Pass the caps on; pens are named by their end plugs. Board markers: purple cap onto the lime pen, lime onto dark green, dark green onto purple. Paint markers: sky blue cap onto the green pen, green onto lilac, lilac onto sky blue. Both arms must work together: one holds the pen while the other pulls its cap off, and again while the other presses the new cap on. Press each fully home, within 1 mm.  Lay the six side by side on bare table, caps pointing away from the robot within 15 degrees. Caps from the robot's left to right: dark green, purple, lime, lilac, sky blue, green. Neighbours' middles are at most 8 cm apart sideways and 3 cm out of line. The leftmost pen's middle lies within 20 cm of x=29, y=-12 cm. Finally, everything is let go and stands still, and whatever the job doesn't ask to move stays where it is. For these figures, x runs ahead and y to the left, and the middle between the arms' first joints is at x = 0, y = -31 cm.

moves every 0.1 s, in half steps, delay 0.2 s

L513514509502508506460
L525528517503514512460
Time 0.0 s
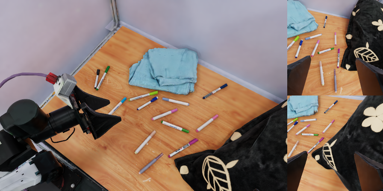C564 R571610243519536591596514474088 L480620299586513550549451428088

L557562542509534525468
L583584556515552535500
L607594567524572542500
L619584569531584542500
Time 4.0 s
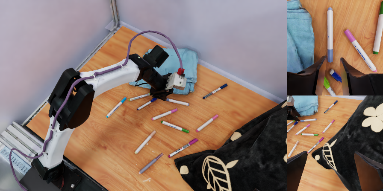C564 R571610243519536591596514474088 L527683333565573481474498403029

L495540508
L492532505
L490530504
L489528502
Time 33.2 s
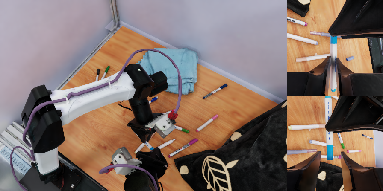C564 R506658275489555583556435551036 L502659280530567432430466436012

R507516500
R508518497
R511518498
R508518497
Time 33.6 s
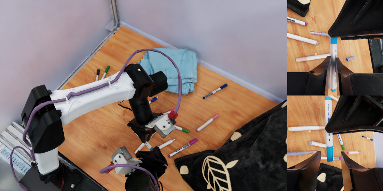C564 R506658275487554583556435551036 L502659280530567432430466436012

R506512498
R503504501
hold
hold
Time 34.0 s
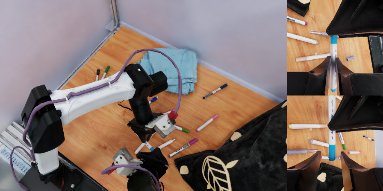C564 R507660275487555582554435553036 L502659280530567432430467436012

hold
hold
R502500499500502500464
R502500499500502500464
R502500499500502500476
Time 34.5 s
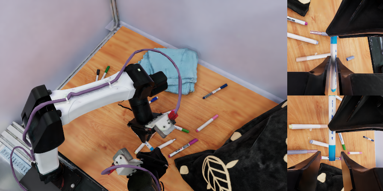C564 R507660275487555582554434553031 L502659280530567432430467436012

R501502497500500500491
R501502497500500500491
R502502499500500500491
R504502495 L497500502
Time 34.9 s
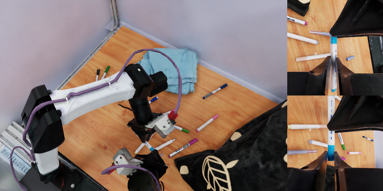C564 R507660275487555583554434552011 L502659280529568432431466436012

R506502491 L494500506
R512502485 L489500509
R516500480 L487500513
R522500472 L481500519
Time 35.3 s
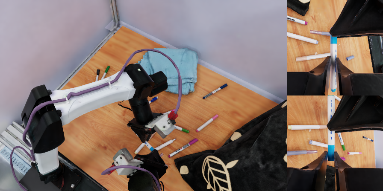C564 R507660275486554583554434552011 L502659280529568433431467436012

R528502466495500496491 L474500526
R542506454494502494491 L470502535
R556510443491504494491 L467506542
R561528440482510502491 L468512544508500505490
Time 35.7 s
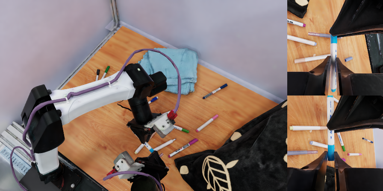C564 R507658274483551584555434551011 L502658279530565430430465438012

R564546441472516508491 L468520551514502508490
R564578441455526526491 L465526557521502510490
R564604436440534540491 L463530561524502511490
R566626428427538549491 L463530561523500514490
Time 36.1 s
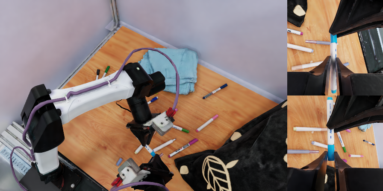C564 R507655271475547585560439552011 L503655276533558425429463440012

R560636422421536555491 L465524553517500513490
R515594441440526562491 L485510514507504507490
R487572456452518563491 L502502485501508502490
R479572466465510550491 L509496477497506499490
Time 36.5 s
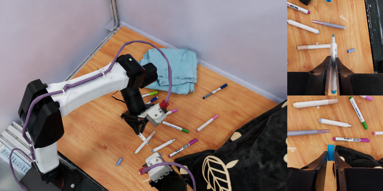C564 R520671264480565573581469550011 L497659287531568433433466434012

R478576473474506538491 L510494479496504498490
R478570483487502525491 L509494487
R478552499496500517491 L507494496
R481528512505498511491 L506496498
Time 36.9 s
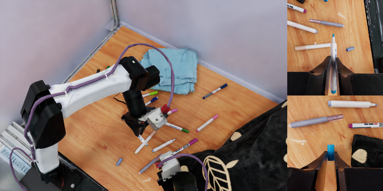C564 R520684257471573562589496546011 L497660285527569433431466437012

R483512518508498509491 L506496498
R486508511505498508491 L505496497
R490510504502498506491 L503496498
R492510498 L503498498
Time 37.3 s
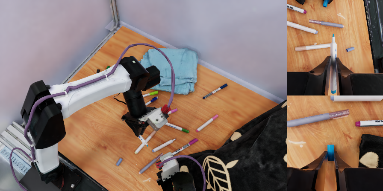C564 R519689258469572562589499546011 L497660285528569433430466437012

R494510494
R493510493
R495510492
R495510492495498503491
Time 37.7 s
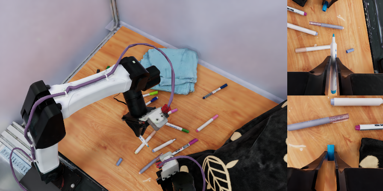C564 R519689259468570564589499546011 L498659285529568432430466437012

R495510492495498503491
R496510490
R496510490
R498510489
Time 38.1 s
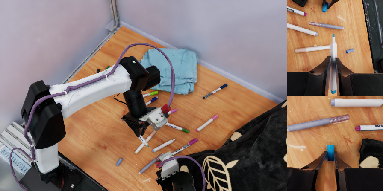C564 R518689259467570564589500546011 L498659285529567432430466437012

R498510489
R501510490
R501510490
R501510490
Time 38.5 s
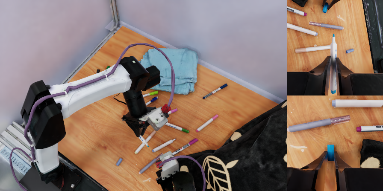C564 R518689259466569564589501546011 L498659285529567432431466437012

R501508490494500499515
R501508490494500499515
R501508490494500499513
R503502498
R506502498
R506502498
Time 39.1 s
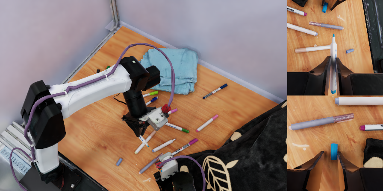C564 R517690258465570562588503547024 L498659285529567432431466437012

R506502498
R506494501502502496500
R505486504505502497500
R505474508509502499500
R505462511513502501500
R502438515514500500500
R500412519517500504500
R482386531518510503506
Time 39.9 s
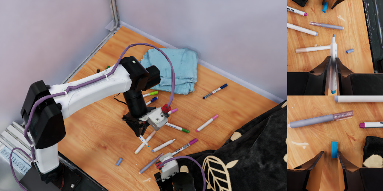C564 R518690257466572561588502547024 L498659285529567432431466437012

R463362547522520505506
R424374563524546504505
R396400564519570504500
R385430558517594504500
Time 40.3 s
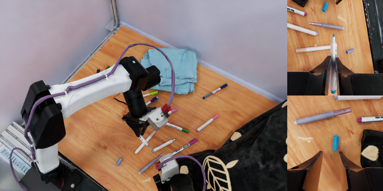C564 R516682256471574561590501543030 L498659285529567432431466437012

R390450562513612506500
R409456562516622506500
R420456560520626509500
R432468550521614508500
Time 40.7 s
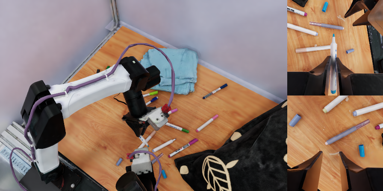C564 R496678259496576564599495512030 L498659285529567432431466437012

R441482537521602508500
R455504526518576505500
R462518522518554505500
R473512517518532505500
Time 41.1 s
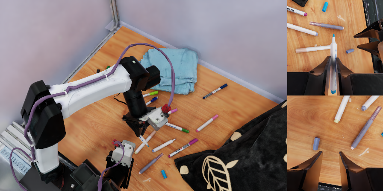C564 R482680266528575560593494464030 L498659285529567432431466437012

R475498520519518507500
R474478526520510509500
R471464533521506510500
R472460534521502510500
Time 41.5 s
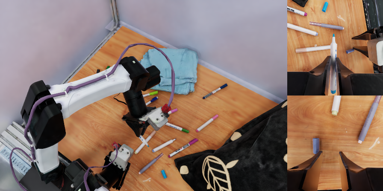C564 R481688264540574553585490449030 L498659285529567432431466437012

R475462532520502509500
R476466529520500509500
R476466529519500507500
R477468527517500508500
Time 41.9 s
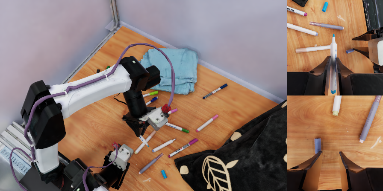C564 R480687265541574554584492447030 L498659285529567432431466437012

R481472522514500508500
R488482515509500506500
R495490508505500504500
R498492504
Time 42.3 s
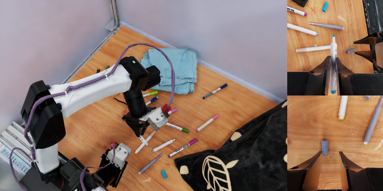C564 R478685267540571558585496447030 L498659285529567432431466437012

R498492501
R500492500
R502494499
R502494499
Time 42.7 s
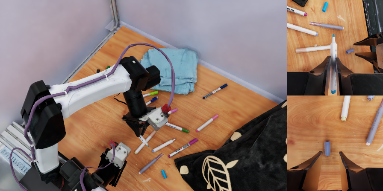C564 R477684268539570559585498447030 L498659285529567432431466437012

R502494499
R502494499
R502494499
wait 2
R502504496
R502506496
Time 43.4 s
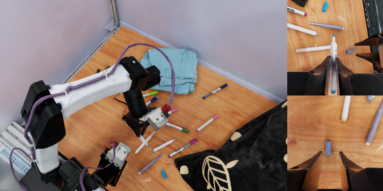C564 R477683268538570560585500447030 L498659285529567432431466437012

R503506498
R496518505
R491530513
R491544513
R491558513
R493564511
R497564507
R502554503495500496500
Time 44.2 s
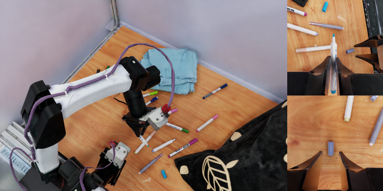C564 R476684270537570561585501447030 L498659285529567432431466437012

R506546501494500494500
R509544499494500494500
R510544496493500493500
R510544496493500493500
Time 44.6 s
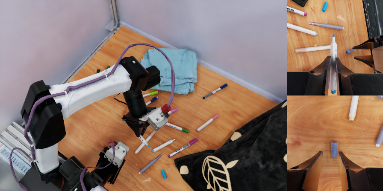C564 R475686271536570562585503447030 L498659285529567432431466437012

R511544495493500493500
R511540495493500493500
R508526497494500494500
R502508499
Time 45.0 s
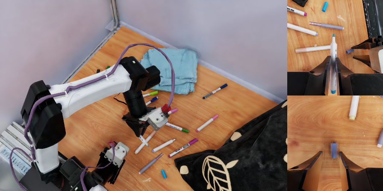C564 R475689270537570561585501447030 L498659285529567432431466437012

R502508499
R502508499
R502508499
R502508499
R502508499
R502506499
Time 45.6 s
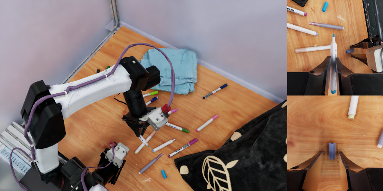C564 R476690270538570560585500447030 L498659285529567432431466437012

R502506499
R502508499
R502508499
R502506499
R502506499498502501470
R502506499498502501470
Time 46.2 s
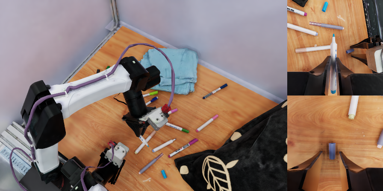C564 R475690270538570560585499447030 L498659285529567432431466437012

R503506498497502499480
R502506496498502501491
R502506496498502501491
R502506496498502501491
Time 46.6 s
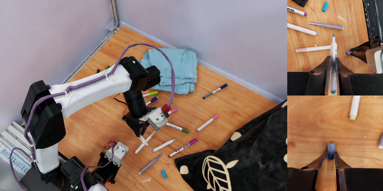C564 R475690271538570561585499447011 L498659285529567432431466437012

R502500496
R502494496
R502484496
R502472496
R502462496
R502452496
R496428498
R491404501504500507491
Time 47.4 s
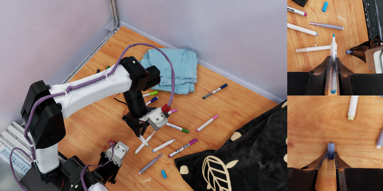C564 R476690270539571559585497447011 L498659285529567432431466437012

R497390502506490501491
R508384502505482497491
R528386499503460486491
R544384503502440480491
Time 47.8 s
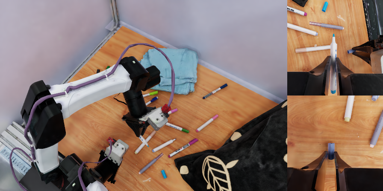C564 R477686270541571557585493448011 L498659285529567432431466437012

R560390502501424471491
R560396512503414467491
R549404518507408467491
R543410520511402465491
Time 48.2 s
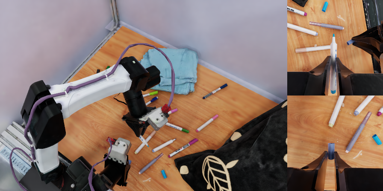C564 R487679267537571560593476472011 L498659285529567432431466437012

R540410522518400465491
R538406526524400466491
R533404529531404471491
R526404533533406474491
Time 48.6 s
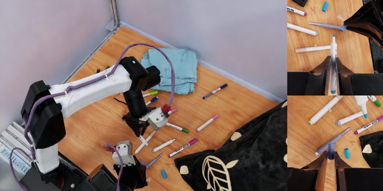C564 R500675265523569568589456515011 L498659285529567432431466437012

R515408531535416480491
R506410532534424483491
R485418536532438491491
R472424541530450495491
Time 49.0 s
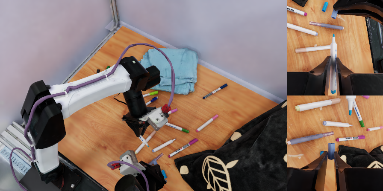C564 R510671265504565575569443545011 L498659285529567432431466437012

R458432543527466502491
R455440538523478507491
R460444530521486510491
R467446526519490512491
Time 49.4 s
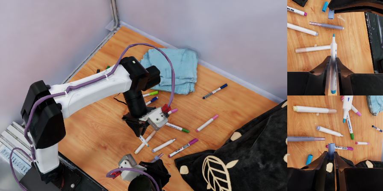C564 R511668269493562578553436556011 L498659285529567432431466437012

R468438525521494515491
R468432525522494517491
R470434524522496517491
R470434524522496517491
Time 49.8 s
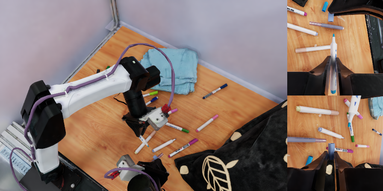C564 R510669269492563577550436558011 L498659285529567432431466437012

R473438522521496515491
R479448516517496513491
R485462507513498509491
R489480502505498504491
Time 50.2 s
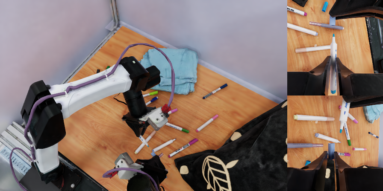C564 R508665272489558580552435555011 L498659285529567432431466437012

R496498498
R501508497
R504512495
R504512495
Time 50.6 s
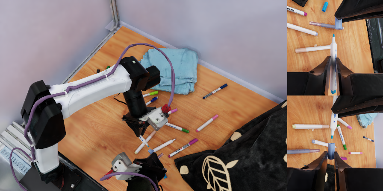C564 R506660273485553583554434552011 L498659285529567432431466437012

R504512495
R505512497
R505510497
R503510498
R503508498
R502506499
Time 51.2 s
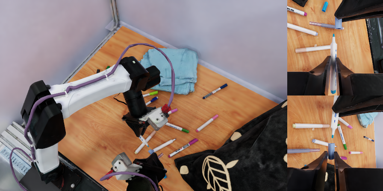C564 R506660272486554583554434552011 L498659285529567432431466437012

R502506499
R502504499
R501504502
R500504500 L499500498497498495490
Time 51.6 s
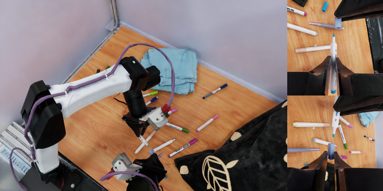C564 R506661272486555582553434553011 L498659285529567432431466437012

L500502496492496491490
L500502493486492485490
L506496491482490478490
L512486493483490473490
L516480495486492471490
L518474495492496472490
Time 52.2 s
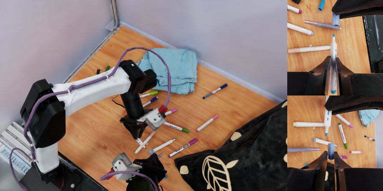C564 R506661272486555582553434553011 L495663284530563429433460437012

L519470497497498476490
L518470498501498478490
L515472498500500481490
L513472499501500483490
